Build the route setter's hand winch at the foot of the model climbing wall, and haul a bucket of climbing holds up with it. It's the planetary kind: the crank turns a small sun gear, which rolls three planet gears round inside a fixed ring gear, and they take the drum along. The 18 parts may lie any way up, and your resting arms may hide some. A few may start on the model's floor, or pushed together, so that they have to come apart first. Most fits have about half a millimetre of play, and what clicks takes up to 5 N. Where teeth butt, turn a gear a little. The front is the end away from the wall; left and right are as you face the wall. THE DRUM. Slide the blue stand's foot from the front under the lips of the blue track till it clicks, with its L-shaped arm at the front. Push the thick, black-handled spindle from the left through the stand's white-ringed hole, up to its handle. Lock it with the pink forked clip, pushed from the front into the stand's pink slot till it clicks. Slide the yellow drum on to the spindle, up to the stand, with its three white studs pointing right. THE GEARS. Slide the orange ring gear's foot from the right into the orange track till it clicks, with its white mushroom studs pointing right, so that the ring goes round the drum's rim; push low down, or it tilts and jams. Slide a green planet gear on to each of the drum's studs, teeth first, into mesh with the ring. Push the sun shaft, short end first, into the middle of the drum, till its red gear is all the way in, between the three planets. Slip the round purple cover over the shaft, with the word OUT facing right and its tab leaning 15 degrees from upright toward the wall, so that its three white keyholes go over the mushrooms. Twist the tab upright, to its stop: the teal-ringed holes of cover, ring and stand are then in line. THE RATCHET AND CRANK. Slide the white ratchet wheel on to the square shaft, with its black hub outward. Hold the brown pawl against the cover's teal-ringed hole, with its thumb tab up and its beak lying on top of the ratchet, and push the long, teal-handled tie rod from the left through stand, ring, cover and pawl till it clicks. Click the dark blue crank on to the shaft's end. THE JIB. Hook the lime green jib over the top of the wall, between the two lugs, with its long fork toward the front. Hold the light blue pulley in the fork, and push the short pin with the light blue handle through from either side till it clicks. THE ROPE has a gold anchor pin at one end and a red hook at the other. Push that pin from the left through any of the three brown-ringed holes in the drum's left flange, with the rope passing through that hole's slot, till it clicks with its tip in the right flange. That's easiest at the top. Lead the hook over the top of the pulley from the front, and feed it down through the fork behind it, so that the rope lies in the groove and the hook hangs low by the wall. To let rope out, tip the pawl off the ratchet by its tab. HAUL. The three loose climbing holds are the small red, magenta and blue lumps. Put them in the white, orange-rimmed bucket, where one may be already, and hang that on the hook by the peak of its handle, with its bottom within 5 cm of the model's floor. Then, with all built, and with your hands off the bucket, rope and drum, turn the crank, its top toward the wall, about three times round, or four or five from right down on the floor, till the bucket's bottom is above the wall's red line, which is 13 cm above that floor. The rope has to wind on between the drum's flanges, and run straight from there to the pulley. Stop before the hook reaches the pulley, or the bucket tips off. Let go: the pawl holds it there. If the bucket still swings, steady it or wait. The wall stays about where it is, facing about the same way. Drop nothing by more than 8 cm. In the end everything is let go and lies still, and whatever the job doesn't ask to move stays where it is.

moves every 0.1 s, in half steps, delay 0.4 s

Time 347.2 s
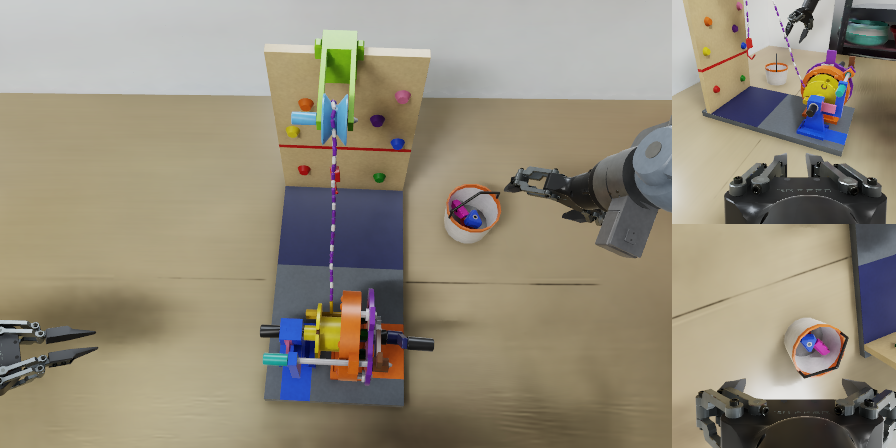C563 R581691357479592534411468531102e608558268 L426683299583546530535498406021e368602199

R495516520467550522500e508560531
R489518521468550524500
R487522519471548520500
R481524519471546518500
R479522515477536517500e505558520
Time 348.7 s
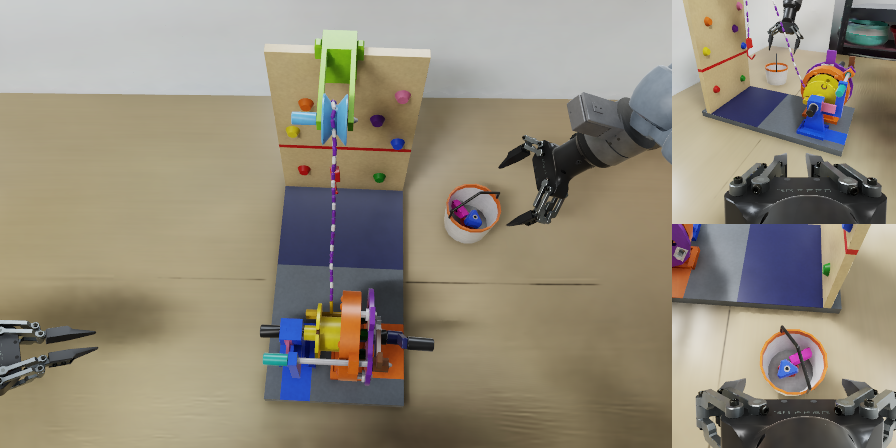C563 R570702365451587503501497600102e606588285 L426683299583546530535498406021e368602199

hold
hold
R484522501
R472546502500502500500
R468552500
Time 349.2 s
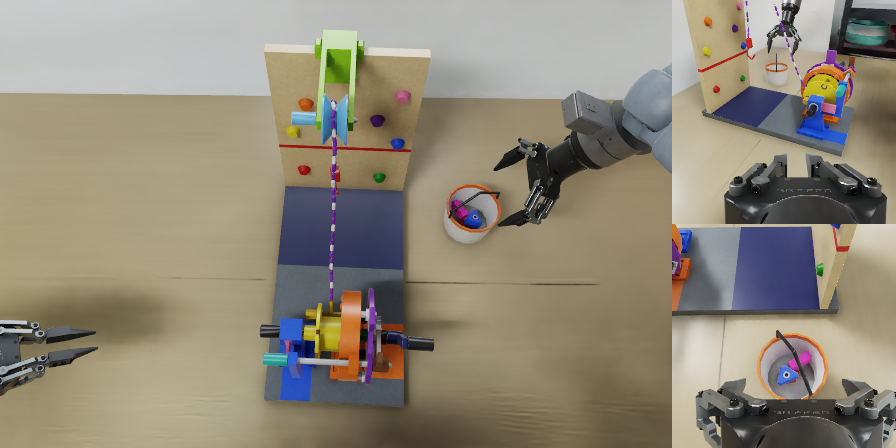C563 R569703365450587503505500600102e605591286 L426683299583546530535498406021e368602199

R474544500
R480536503
R482534501
R492518502e502518500
R498504502e506510496
R502498504500502500460
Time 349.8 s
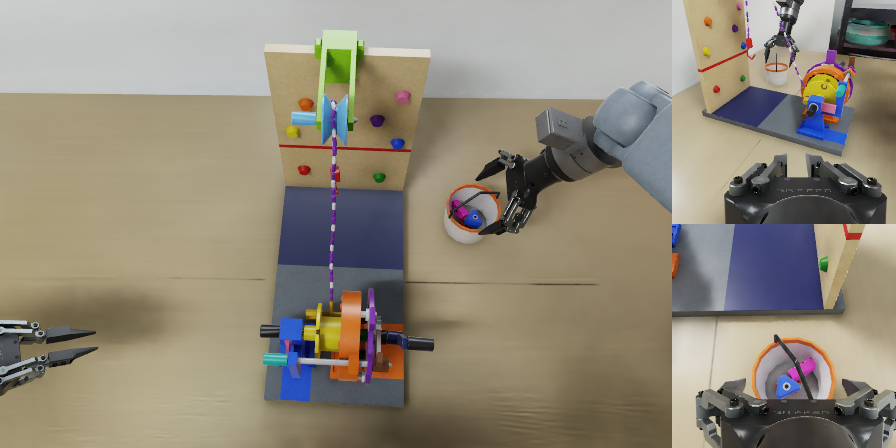C563 R563713365450587503505500600102e602596289 L426683299583546530535498406021e368602199

R502502500500502500460
R502502498500500500460
R502502498500500500460
R502502498500500500460
R502502498500500500460
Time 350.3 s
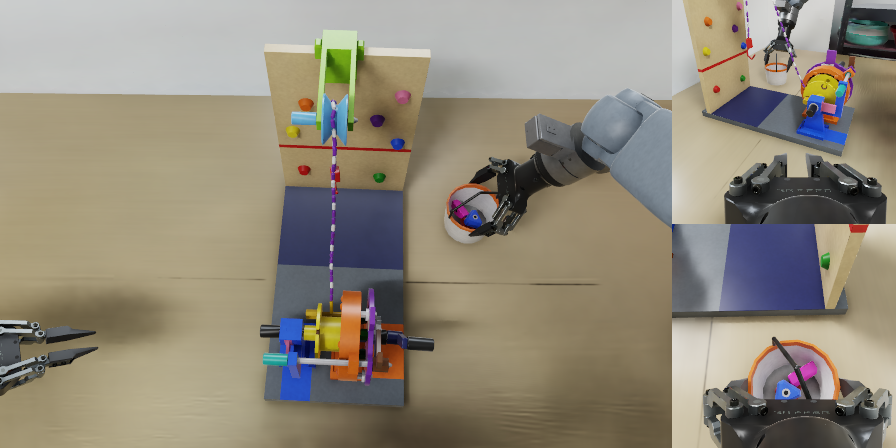C563 R561716366450587503506500600093e602599289 L426683299583546530535498406021e368602199

R500502500
hold
R500476498
R500452498
R498432504
R496430506
R498458502
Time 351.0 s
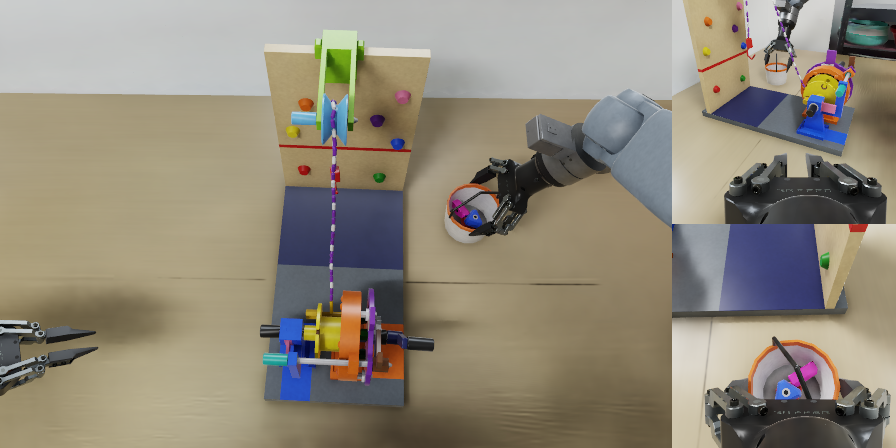C563 R561715365450587503506500600092e602598289 L426683299583546530535498406021e368602199

R498482502
hold
R500496502
R500494504
R500494504
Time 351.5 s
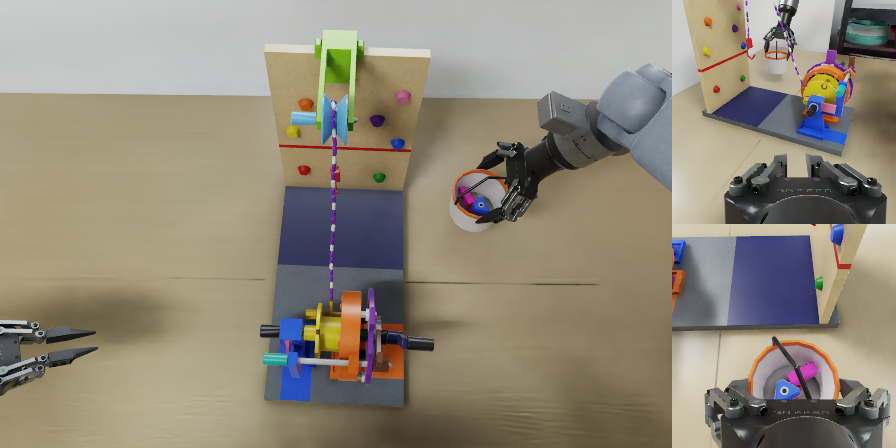C563 R561704366450587503506500600092e604591287 L426683299583546530535498406021e368602199

R500494504
R500496504
hold
hold
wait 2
R470496492500506502490
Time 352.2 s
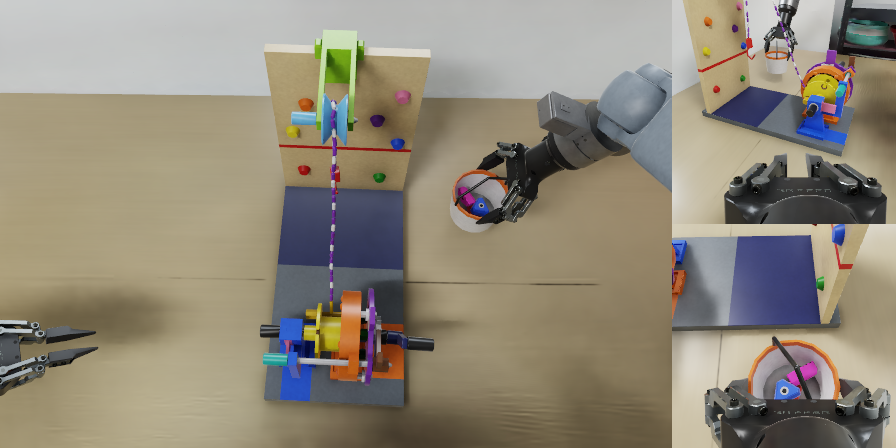C563 R561704365450587503506500600092e604590287 L426683299583546530535498406021e368602199

R441492482500510504490
R445494477498506504490
R445496475498506504490
R439494476498510504490
R439492474498506504490e515496489
R439492474500506504490e517500489
R433494474500510506490
R438496472498506506490
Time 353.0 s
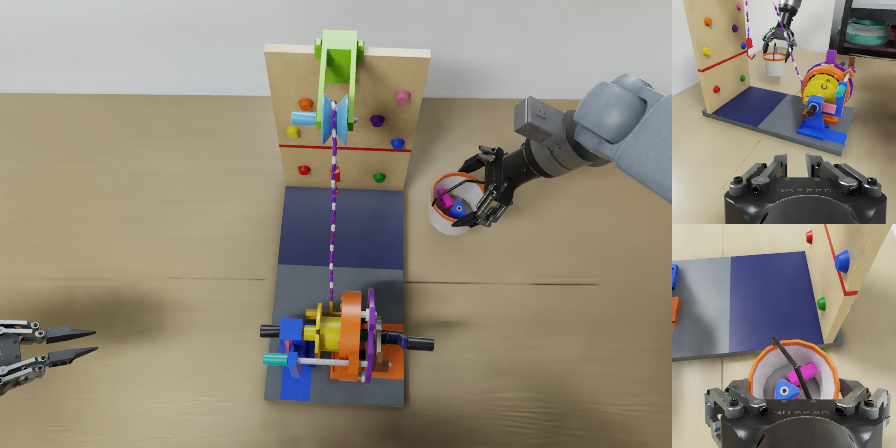C563 R550702363449586507515500599092e605586285 L426683299583546530535498406021e368602199

R439492474498506504490
R435492476498510504490
R437492474498506504490e506506496
R439494476500504504490e506512500
R433496480500508504490
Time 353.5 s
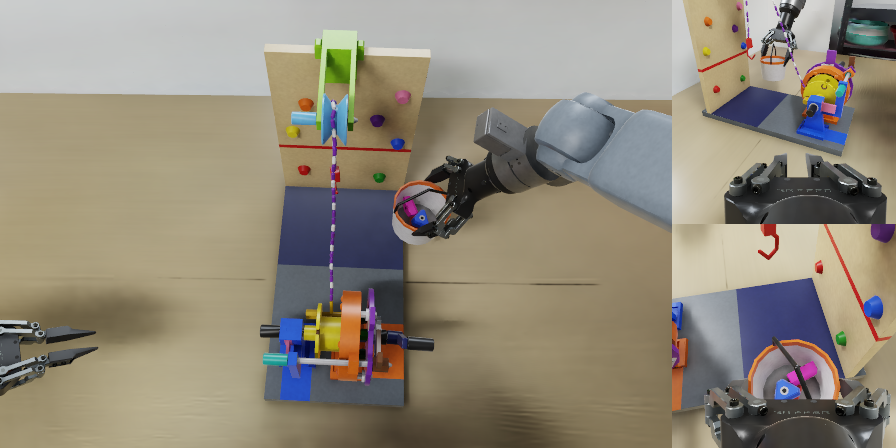C563 R535700358447584511523502597092e607585283 L426683299583546530535498406021e368602199

R449500479
R451500483498500502490
R450502493500502502490
R457500489e496516508
R466502492e498518508
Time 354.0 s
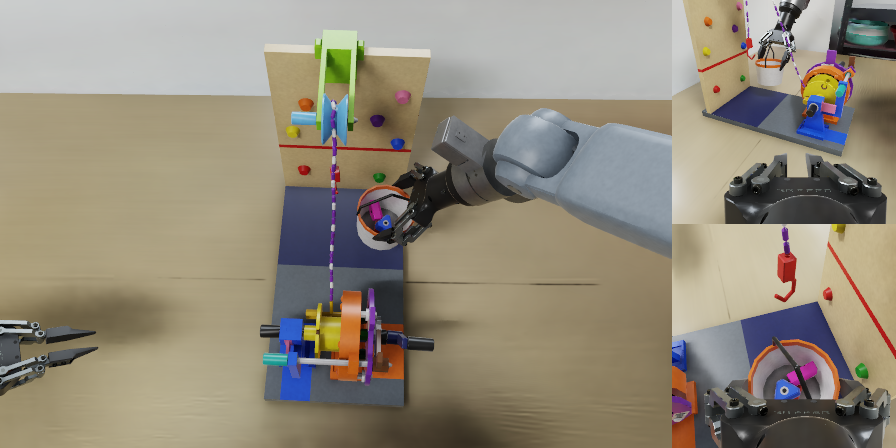C563 R520698354445582515530503595092e607585283 L426683299583546530535498406021e368602199

R468504498498502502490
R464502498
R480502501
R484502501
R484502501
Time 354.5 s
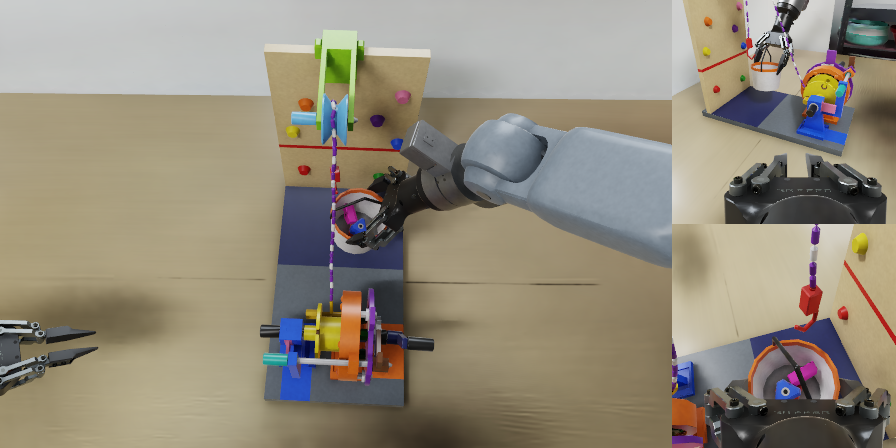C563 R510697353444582515531504595092e605587286 L426683299583546530535498406021e368602199

R482502499
R486502501
R488502501
R488502501
R488502499
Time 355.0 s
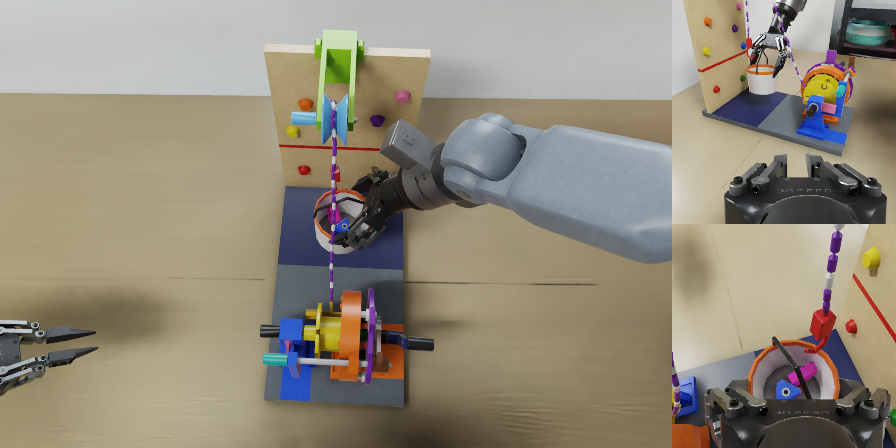C563 R504697353444581515531505595092e601588288 L426683299583546530535498406021e368602199

R490502499500500502490e502512502
R494502500e504512500
hold
hold
hold
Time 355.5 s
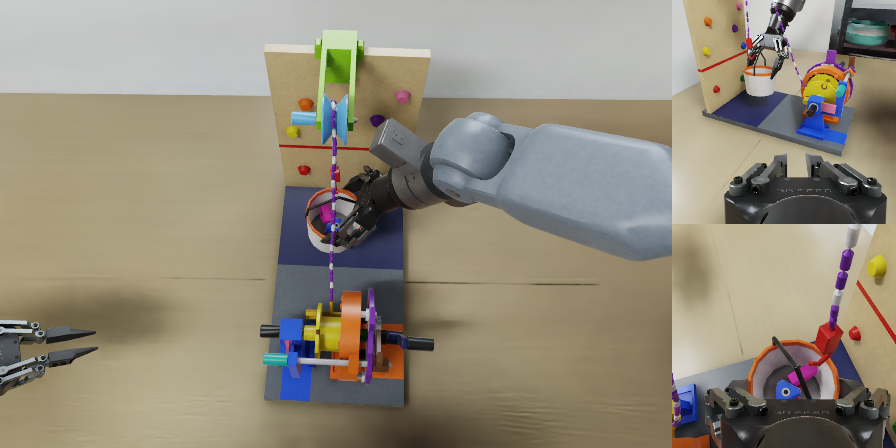C563 R501697353444581515531505595092e600588289 L426683299583546530535498406021e368602199

R506504508498504498490
R507504518496510498490
R501502524498508498490
R495500522
R495504518
R497510514502500496490
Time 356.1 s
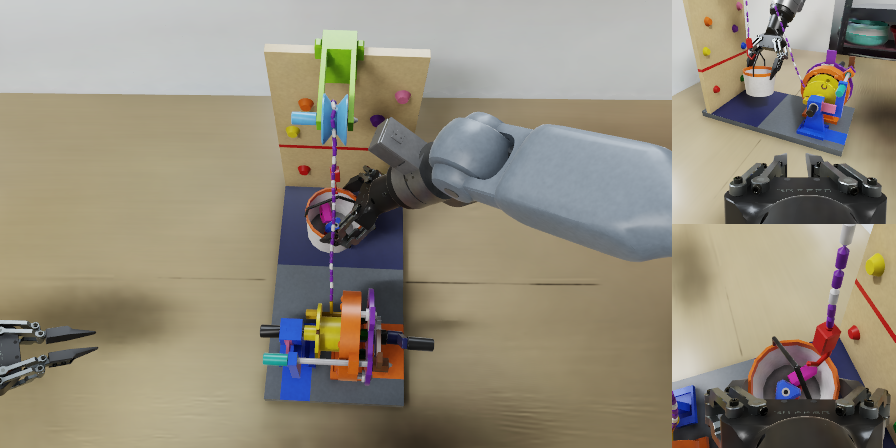C563 R502698354444582515533506594092e600590289 L426683299583546530535498406021e368602199

R500514508502500494490
R502516502502500492490
R504512502
R500510500
R502512500500500496490
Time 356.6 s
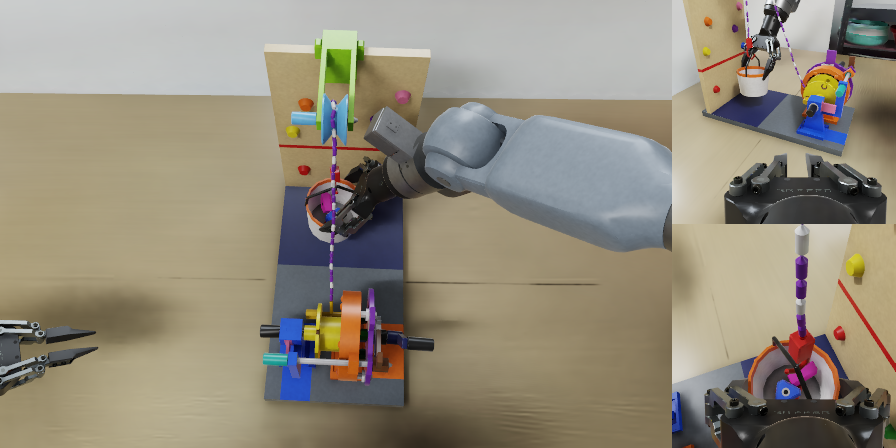C563 R501699358446583516536504593092e597590291 L426683299583546530535498406021e368602199

R502512502e484490505
R502512502502498494490e482490507
R504510504502498494490
R504510504
R504508500
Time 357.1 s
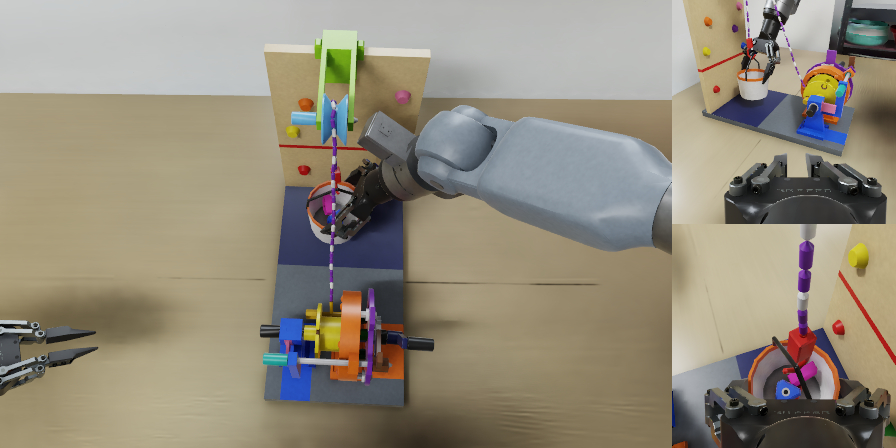C563 R502702359450585517536502593092e595591292 L426683299583546530535498406021e368602199

R502508496
R502508494
R502508496
R502508496
R502508496
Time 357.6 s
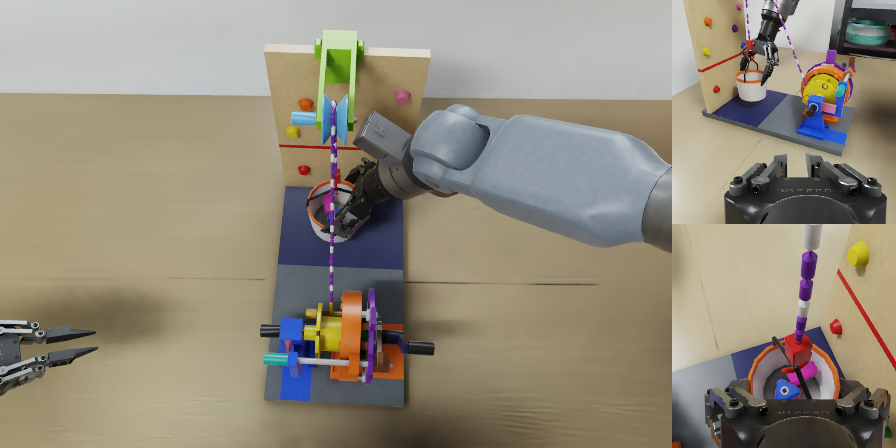C563 R502703360452586518535500594092e593590292 L426683299583546530535498406021e368602199

R502506496
R502506496
R502506496
R502504498
R500502500
R500502500500500498514
R502502500500502498512
R502502500500502498510
R496496500
R496496500
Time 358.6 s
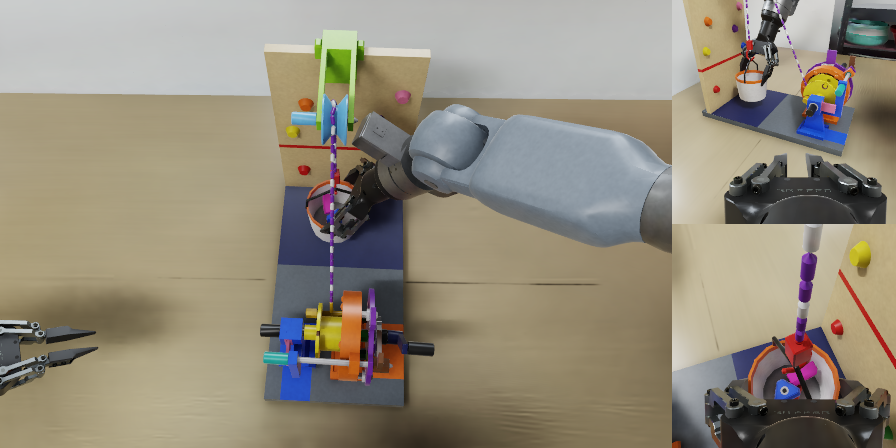C563 R502703360452586518535500594093e592590293 L426683299583546530535498406021e368602199

R496494500
R498494502
R498496502
R500496502
R504492500
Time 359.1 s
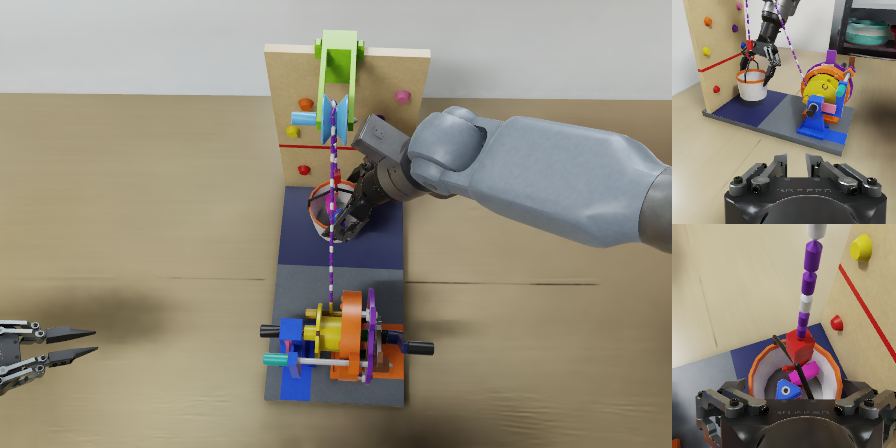C563 R502704360453586518536500593103e592590293 L426683299583546530535498406021e368602199

R510488499
R522480495
R531474492
R549472493e529470478
R563470490e540470472
